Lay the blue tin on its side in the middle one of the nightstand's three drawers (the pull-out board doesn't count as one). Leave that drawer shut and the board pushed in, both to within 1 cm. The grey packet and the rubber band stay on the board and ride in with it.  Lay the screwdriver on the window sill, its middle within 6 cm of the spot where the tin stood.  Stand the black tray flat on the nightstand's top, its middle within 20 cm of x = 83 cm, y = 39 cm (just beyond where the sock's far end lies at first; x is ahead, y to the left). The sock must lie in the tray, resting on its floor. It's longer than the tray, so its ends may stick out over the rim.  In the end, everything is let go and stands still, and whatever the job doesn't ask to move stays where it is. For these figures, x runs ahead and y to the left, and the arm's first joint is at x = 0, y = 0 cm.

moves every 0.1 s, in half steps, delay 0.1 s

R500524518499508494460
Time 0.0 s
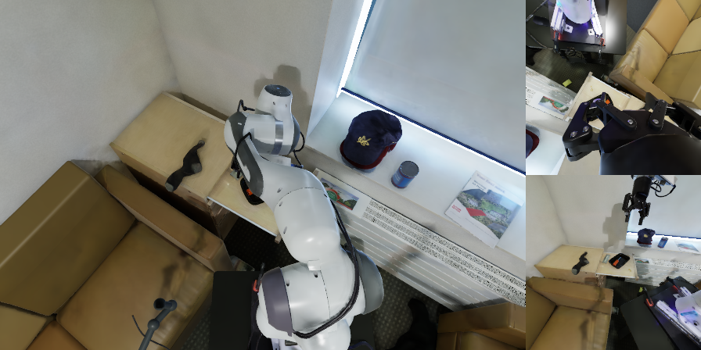C563 R485748371479594475402479502089e519658274

R501550535500518487460
R500572551500524480460
R502562541500520482460
R502566546500522480468
R504566551500524478478
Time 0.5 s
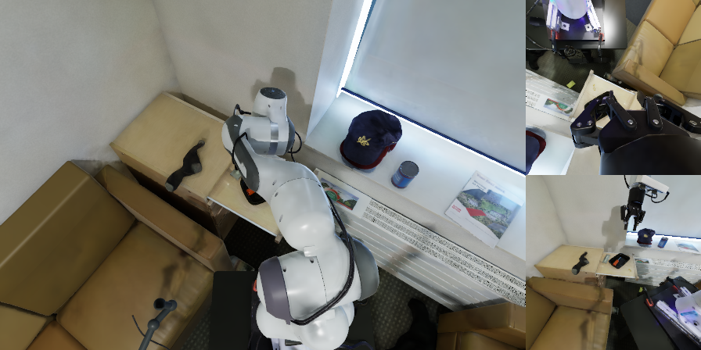C563 R484756377482595476402484511053e518658279

R506570559501528475487
R503554547502522481500
R502558550501522479500
R503562554501524479500
R502570561501528475500
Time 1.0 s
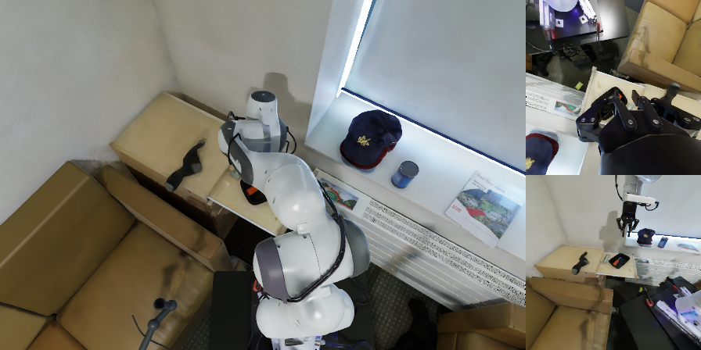C563 R485769385490597478403496526035e516661290

R501554548502522481500
R498558552501522479500
R500562555501524479500
R501570562502528477500
R499556549502522481500
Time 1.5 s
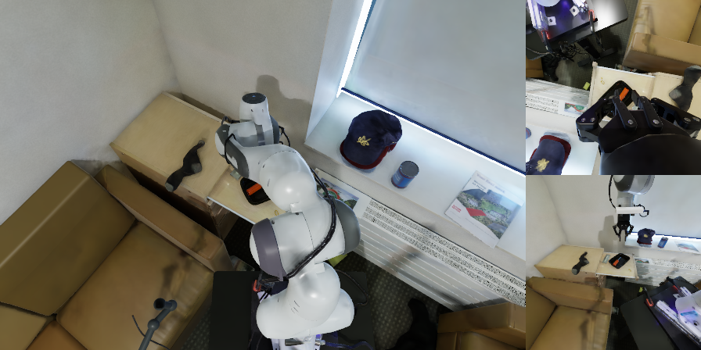C563 R485779393498598479408506538035e514664300

R500560551502522481500
R502564555501524479500
R503572563501528475500
R503556552502522481500
R502562555501522479500
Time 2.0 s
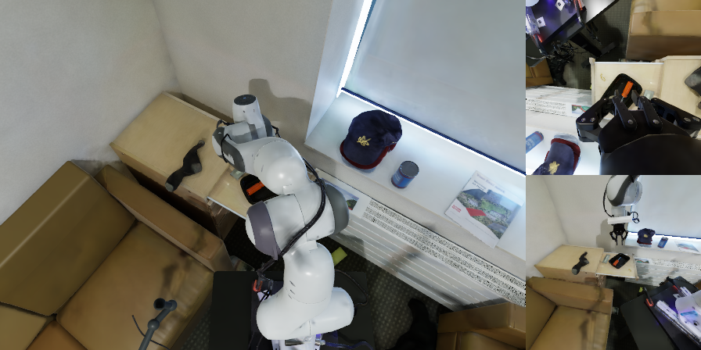C563 R485792401506597478416517552035e511671313

R505566557503524479500
R507572565503528474500
R504556551501522479500
R505560553501522479500
R506562555500524478500
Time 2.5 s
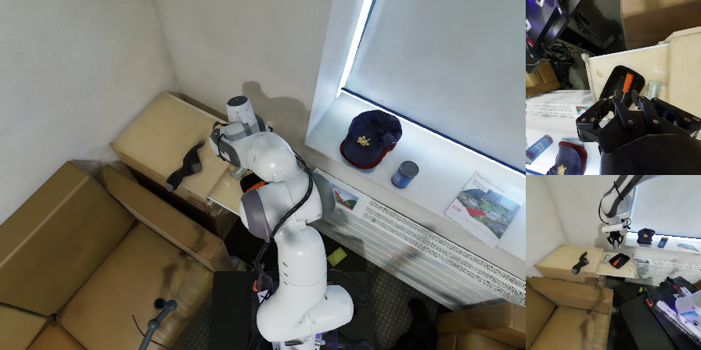C563 R485803409512597478425524562035e508679323

R509568560501528473500
R508552545499520479500
R507558548498522477500
R509560551499524474500
R511562555499526474500
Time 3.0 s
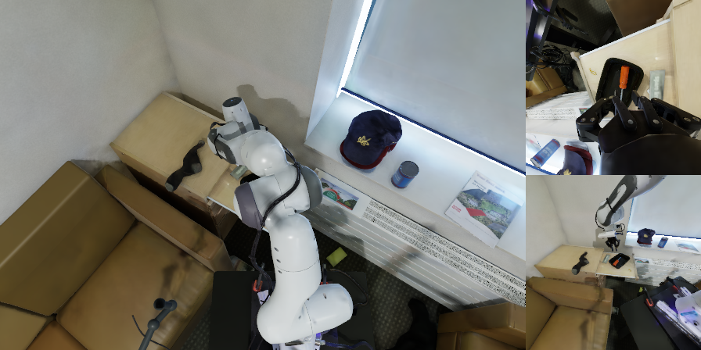C563 R485814417519595476437531571035e503691333

R509552547500520478500
R509548542499518479500
R509540538500518480500
R508532536500516480500
R508528531500514482500
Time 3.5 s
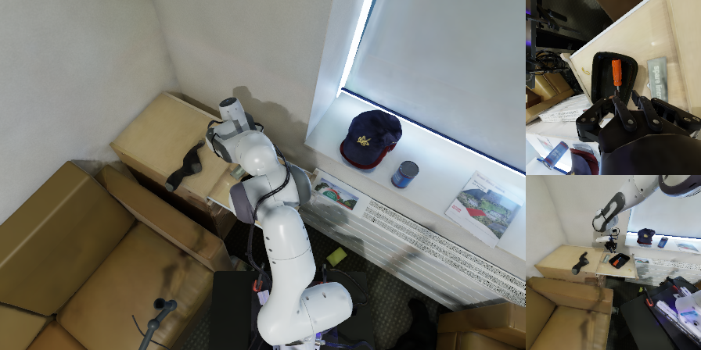C563 R485824424524593473449536578035e499705340

R508522525499512485500
R508518521500510487500
R508514516498508487500
R509512514498508487500
R509512514498508487500
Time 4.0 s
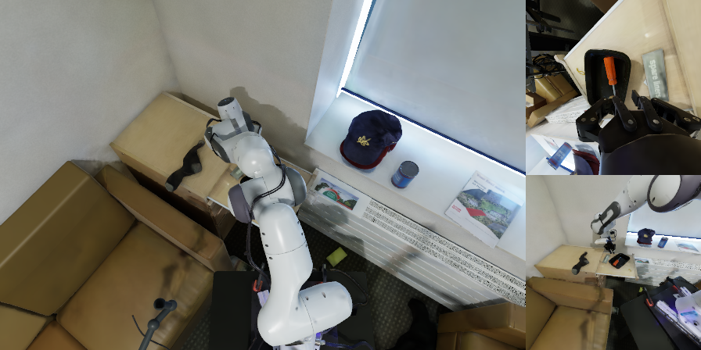C563 R485829428527592471456538581035e497714343

R508512512498508487500
R507508510499506489500
R507504506500504491500
R507498501500504491500
R508494498498504492500
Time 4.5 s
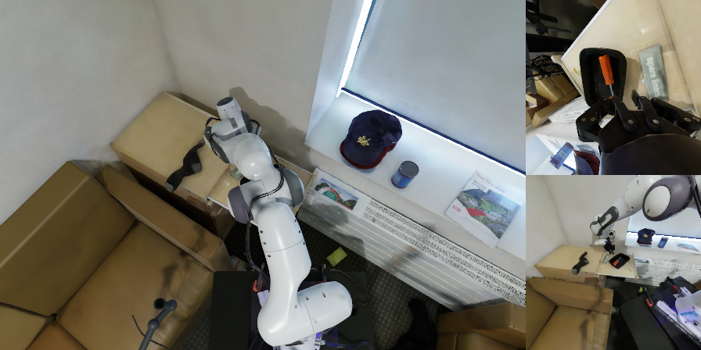C563 R485832430529591471459539582035e496720345

R507492497498502492500
R509492496499502494500
R507496497
R505498497
R505498497
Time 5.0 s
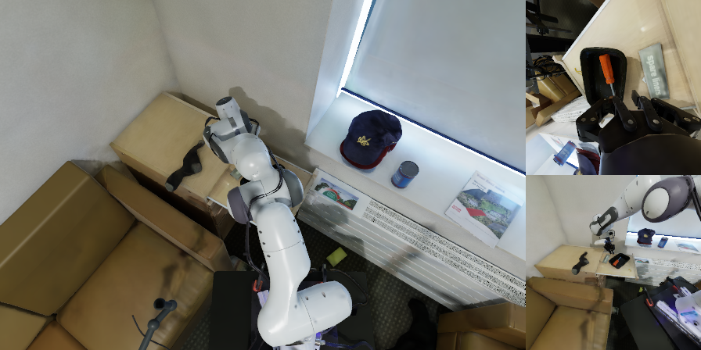C563 R485831430531590470461541583035e496721345

hold
hold
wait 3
R505526491
R509546487500502500500
R515562484
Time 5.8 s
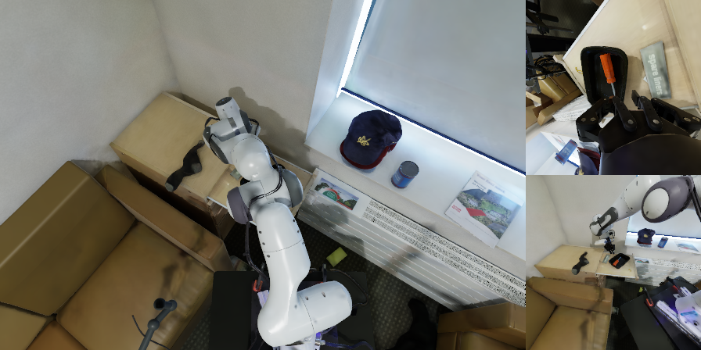C563 R486832429532590469462542582035e496722345

R514564487
R514556491
R510544493
R507534497
R505526497
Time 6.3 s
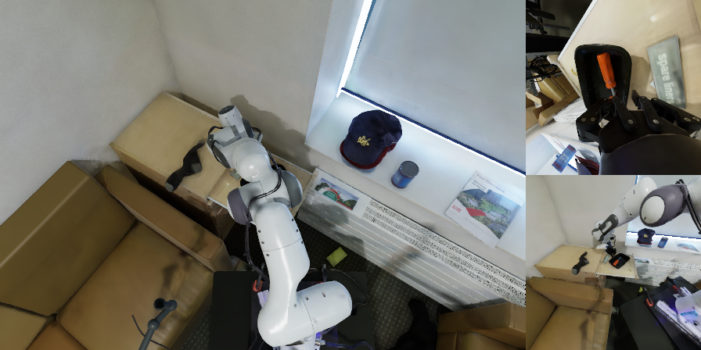C563 R489841427532589468462543582035e496724346

R505524497
R505524497
R505526497
R505526497
R504520498
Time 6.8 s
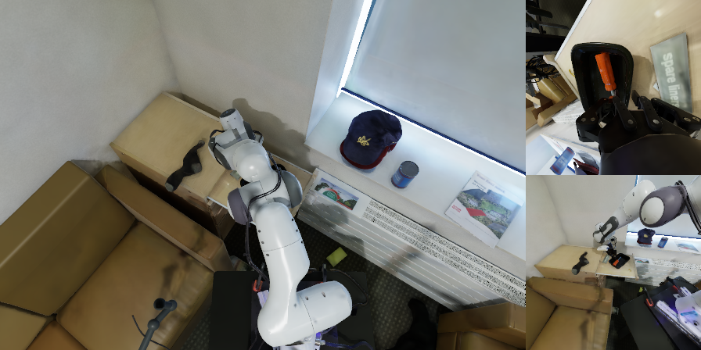C563 R490845426533589468462543582035e496725346

R503514501
R501510502
R499508503
R499508503
R499508503
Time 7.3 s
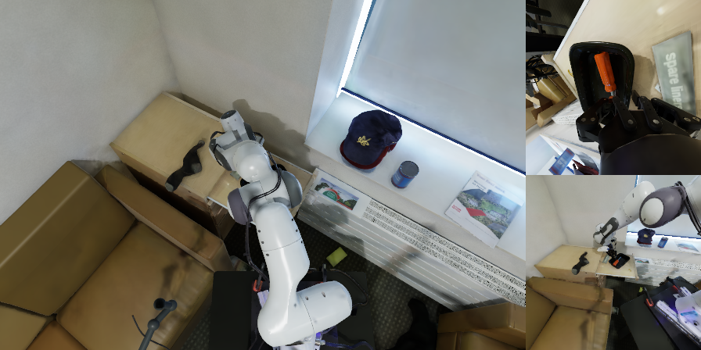C563 R490846425533589469462543582035e496725346

R501506502
hold
hold
R498494496
R496492495
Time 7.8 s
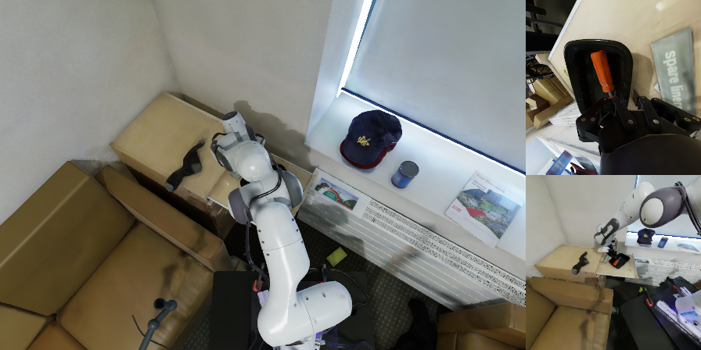C563 R491848426532590470462541583035e496725346

R496492495
R494494496
R496498497
hold
hold
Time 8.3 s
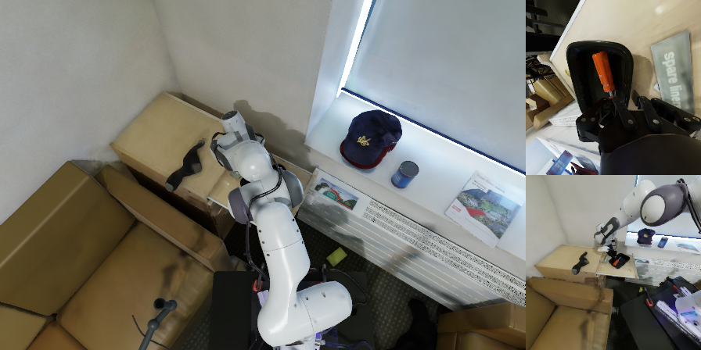C563 R490847426531590470462541583035e496724346

hold
hold
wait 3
R498500501500502500464
R498500501500502500464
R498500501500502500466
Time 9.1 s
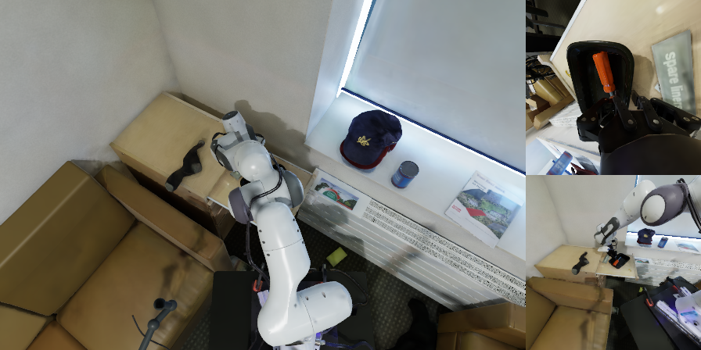C563 R490847425531590470462541583028e496724346

R498500501500500500476
R498500501500500500486
R498500501500500500491
R498500501500500500491
R498500501500500500491
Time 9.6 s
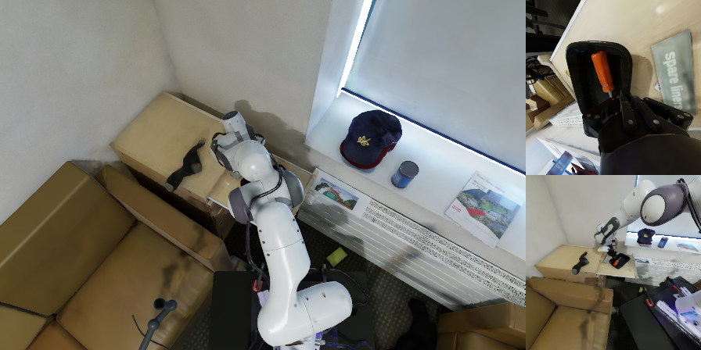C563 R490847425531590470462541583009e496723346

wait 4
R498462501
R498426501
R500390500
R503366492
R506394484
R507432477493500499492
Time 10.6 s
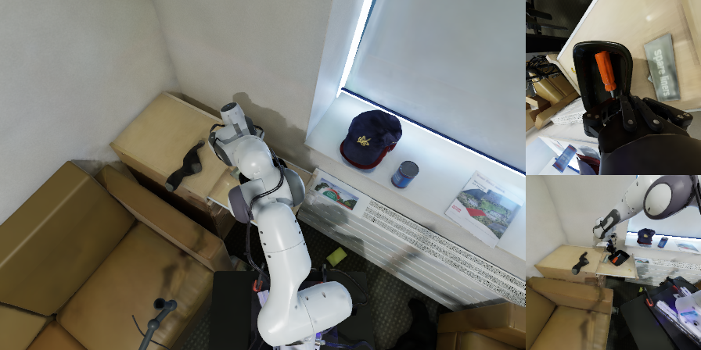C563 R489834429530591472463538584008e497718345

R509470473493498499492
R508494474493498499492
R507502477493498499492
R506498480495498498492
R502494486
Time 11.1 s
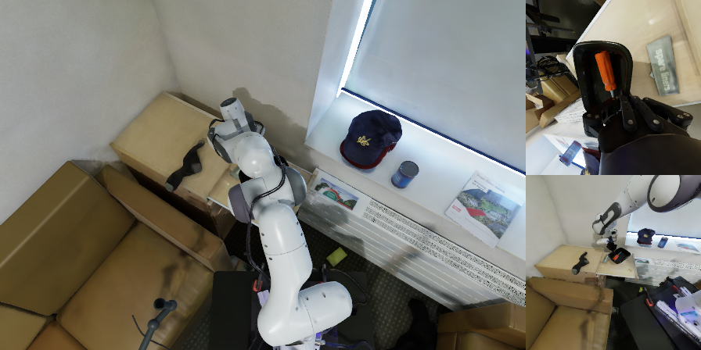C563 R490829427530591470464540584008e497713343

R502490490
R502490495
R504490498
R504494500
R505498502
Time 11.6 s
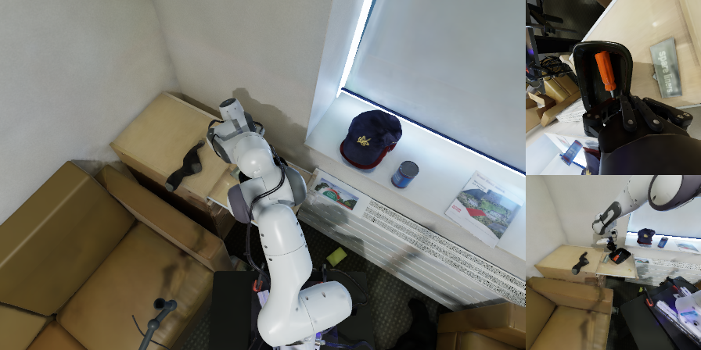C563 R490828425531590469463541583008e497712343

hold
R501504502
R498504501
R498504501
R499504503
R499502503
R500502504
R500502504
R499502503
R499502503
R499502503
R499502503
R499502503
R491502509501484502492
R484502517501468502492
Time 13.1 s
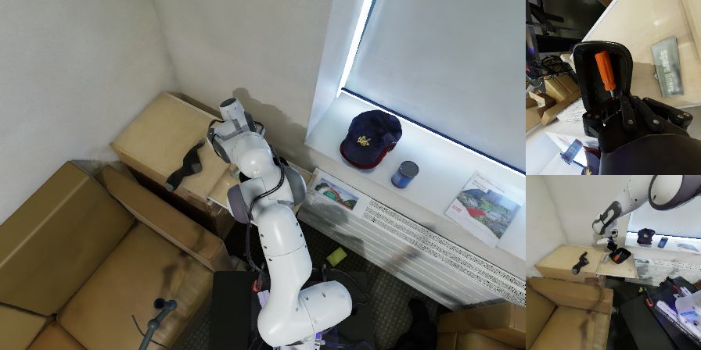C563 R490828425531590469462542583008e496712342

R477502522501454502492
R477502526504446498492
R480502527503442496492
R481502525503442496492
R483502524504442498492
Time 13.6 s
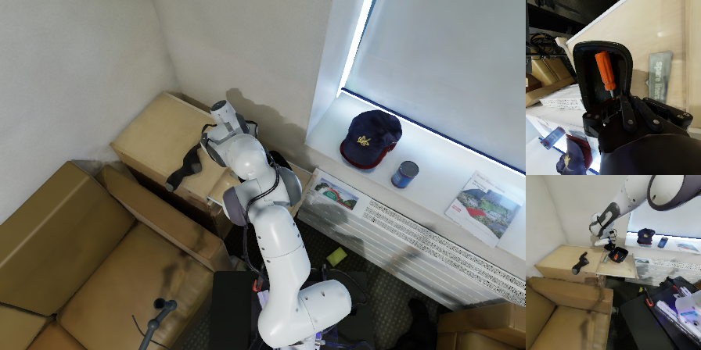C563 R485828428537590478441541569008e493712341

R483500524504442498492
R483496521502442499492
R482492518502442499492
R479488517502442499492
R476488516502442499492
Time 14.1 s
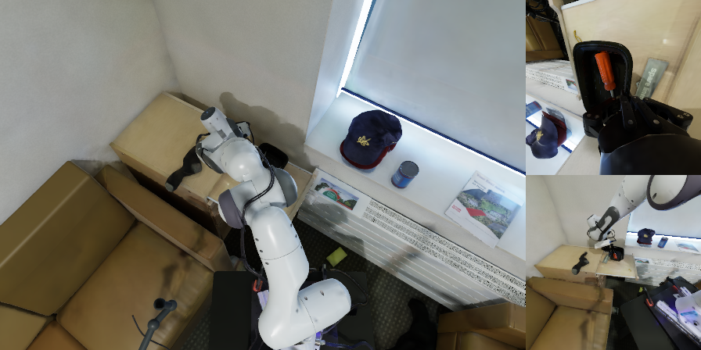C563 R481829433542590492421541546008e491711340

R476486514502440499492
R476488514502440499492
R475488512502440499492
R475488512503440501492
R475488512503440501492
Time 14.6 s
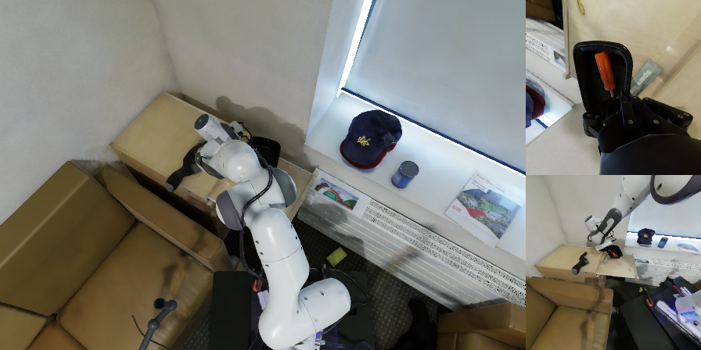C563 R477829437543590507410541516008e490708338

R473486513501442502492
R470486512500442500492
R468486513500442500492
R467488515501440502492
R467490515501440502492
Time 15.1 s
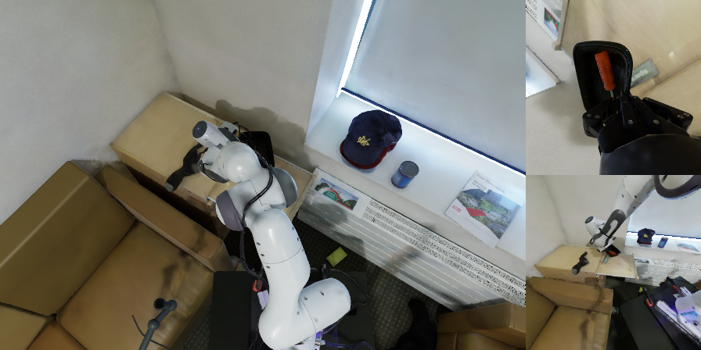C563 R472829441538590521410541484008e490705337

R466490516501440502492
R466490516502440504492
R462488518502440504492
R458488520502440504492
R453488522501442502492
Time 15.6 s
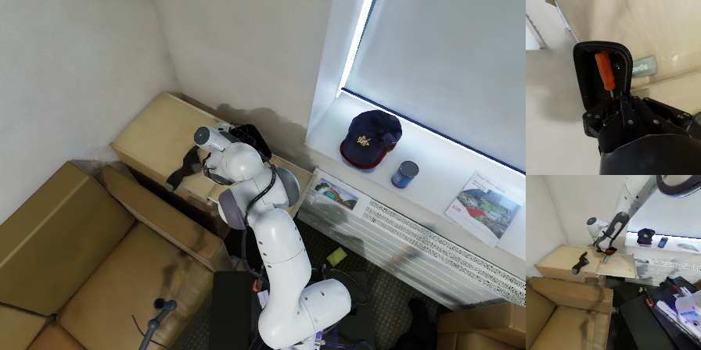C563 R466829446528590533421541454008e492704337

R448490525501442502492
R435496535501444502492
R422502546502446504492
R433504545502458504492
R428514554503472505492
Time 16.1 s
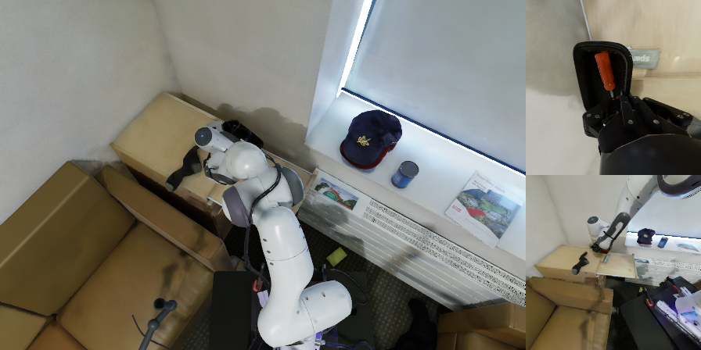C563 R457828449517591539440541431008e494706339

R430518558504484505492
R432520557504490505492
R438520552504496503492
R452516543
R463520533
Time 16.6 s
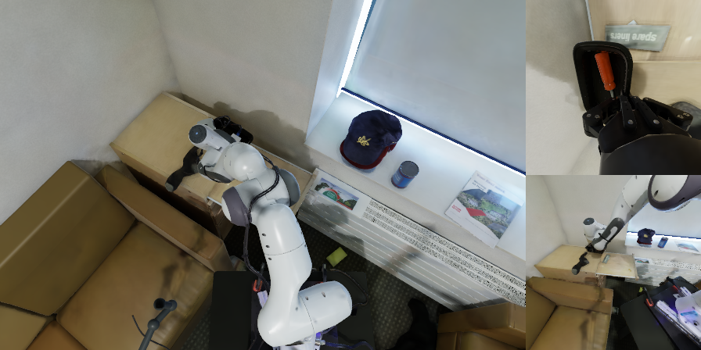C563 R446830456512590541446541426008e493715342

R474522525
R481524520
R486524518
R487522515
R486522513
